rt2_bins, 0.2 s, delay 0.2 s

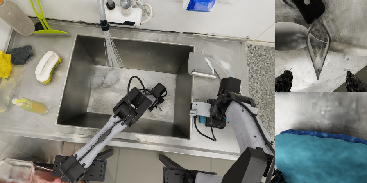R 262 -301 400, -4 -15 -99, 100 -7 -3, 64. L 365 -90 54, 8 -25 -97, 66 -71 24, 64. Camera 142 0 1153, 25 3 -97, 11 -99 0

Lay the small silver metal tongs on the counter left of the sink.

0 128 128 128 128 128 128 133 123 125 119 130 128 126 59
